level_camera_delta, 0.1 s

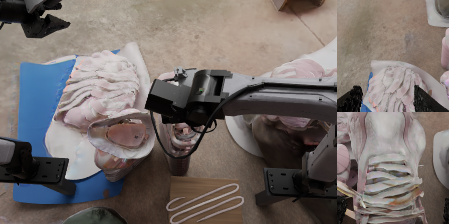R 50 589 322, -2 85 53, 99 -4 10, 94. L -267 426 491, 56 63 54, 42 35 -84, 52. Camera 1085, 0 89 46, 100 0 0

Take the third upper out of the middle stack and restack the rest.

R495524510498497502500 L500500500500500500499
